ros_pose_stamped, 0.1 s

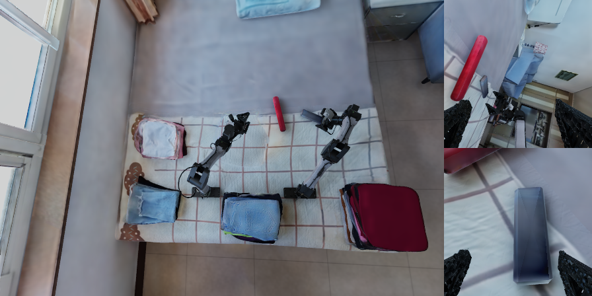R 476 -463 66, 32 62 -72, 87 -49 -3, 94. L 445 11 235, 72 -66 -24, 31 -1 95, 93. Camera 3 -7 1459, 21 14 -97, 1 -99 -14
right_pose: {position: {x: 0.4758, y: -0.4631, z: 0.0664}, orientation: {x: -0.803, y: -0.465, z: -0.315, w: 0.201}}
right_gripper: {position: 0.0935}
left_pose: {position: {x: 0.4446, y: 0.0110, z: 0.2354}, orientation: {x: 0.684, y: 0.388, z: 0.191, w: 0.588}}
left_gripper: {position: 0.0927}

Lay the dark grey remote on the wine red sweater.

right_pose: {position: {x: 0.5039, y: -0.4517, z: 0.0480}, orientation: {x: -0.807, y: -0.477, z: -0.299, w: 0.178}}
right_gripper: {position: 0.0891}
left_pose: {position: {x: 0.4447, y: 0.0110, z: 0.2356}, orientation: {x: 0.684, y: 0.387, z: 0.191, w: 0.588}}
left_gripper: {position: 0.0928}
